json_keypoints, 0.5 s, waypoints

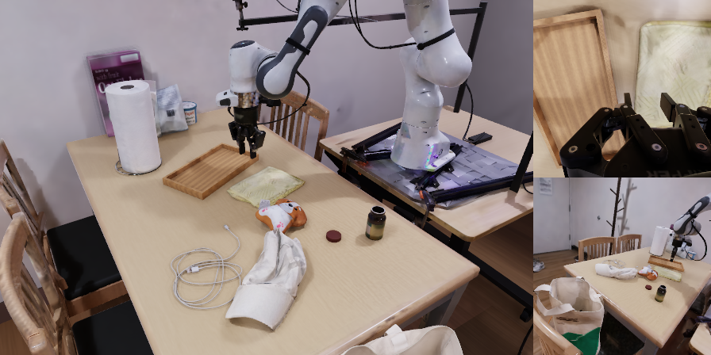R 501 -242 91, -1 0 -100, -32 95 0, 44. Camera 1024 789 691, -43 -74 -52, -87 50 -1
{"arm": {"points": [502.2, -241.6, 210.7, 511.5, -272.4, 90.8, 491.0, -211.7, 90.7]}}

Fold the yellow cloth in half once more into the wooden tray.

{"arm": {"points": [505.3, -245.5, 131.0, 514.7, -276.1, 11.1, 494.3, -215.9, 11.0]}}
